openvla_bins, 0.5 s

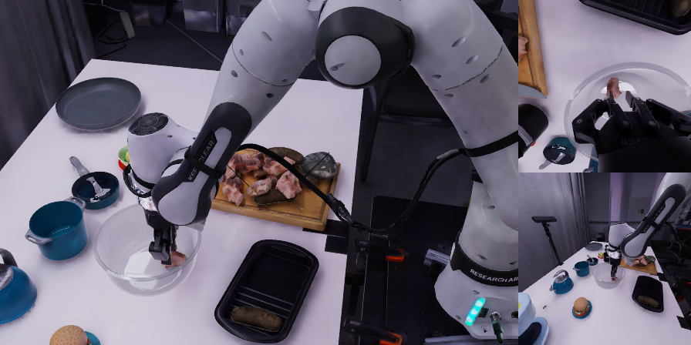R -191 172 1201, 0 75 66, -15 66 -74, 35. Camera 970, 0 -75 -66

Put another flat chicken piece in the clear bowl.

134 81 93 128 131 130 184
